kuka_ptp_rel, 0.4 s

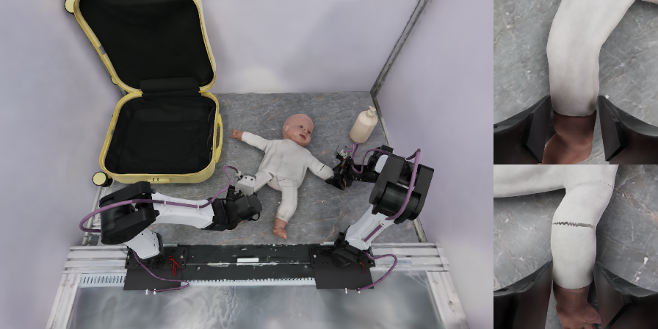R joints -28 98 46 -33 -58 -83, 295 -315 29, 43 74 -53, 86 -51 -2, 46. L joints -72 91 41 -5 -37 -42, 182 16 28, 70 -24 -67, -32 -95 0, 49. Camera -181 -8 937, 50 1 -86, 0 -100 -1

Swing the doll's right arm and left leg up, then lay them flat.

R: PTP_REL {A1 4.06, A2 -6.37, A3 6.25, A4 -8.41, A5 3.05, A6 9.85}
R: GRIP(87.4)
L: PTP_REL {A1 -0.22, A2 -3.17, A3 3.25, A4 -8.73, A5 -0.08, A6 -0.43}
L: GRIP(82.4)
